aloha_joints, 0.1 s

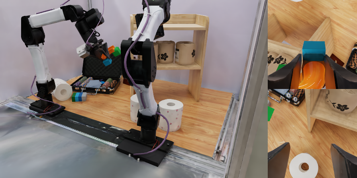R joints 10 58 89 -60 -37 -20, 219 -175 399, 59 71 -39, 78 -63 2, 63. L joints -73 85 97 -74 -1 90, 133 -5 298, 14 -46 -88, -24 84 -48, 31. Camera -668 -616 553, 80 45 -38, 49 -87 0
[-1.268, 1.478, 1.690, -1.295, -0.010, 1.574, 0.35, 0.172, 1.018, 1.557, -1.043, -0.653, -0.343, 0.70]

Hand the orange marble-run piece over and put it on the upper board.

[-1.337, 1.513, 1.790, -1.338, 0.021, 1.787, 0.00, 0.324, 1.069, 1.661, -1.215, -0.727, -0.667, 0.69]
